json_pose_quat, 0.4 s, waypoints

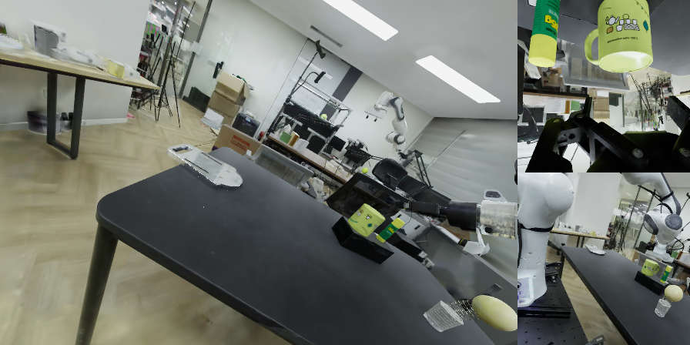R 720 10 239, 68 46 -57, -57 82 -1, 84. Camera 120 479 306, 93 2 -36, 20 -85 48
{"arm": {"position": [0.720, 0.010, 0.239], "rotation": [0.442, -0.269, 0.846, 0.132], "gripper": 0.084}}

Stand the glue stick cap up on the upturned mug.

{"arm": {"position": [0.743, -0.027, 0.244], "rotation": [0.245, -0.291, 0.922, 0.076]}}
